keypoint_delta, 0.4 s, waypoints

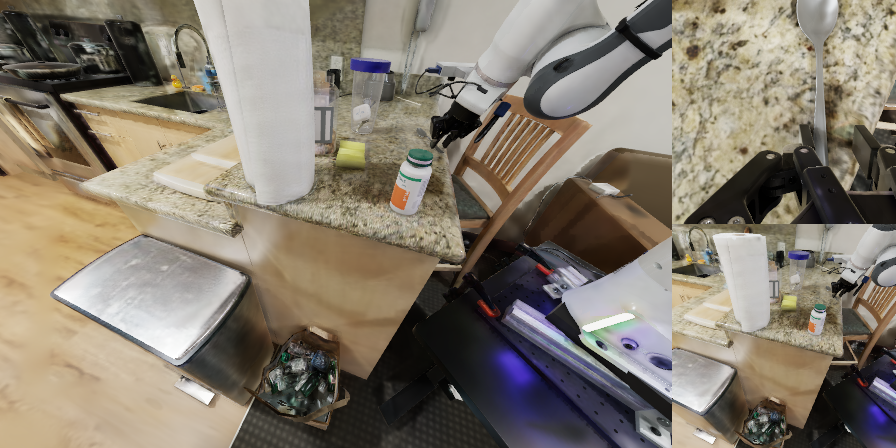R 324 225 632, -3 89 46, 99 -2 12, 35. Camera 239, 4 67 74, 100 -6 0

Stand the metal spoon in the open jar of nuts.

R495504499529497505459500497
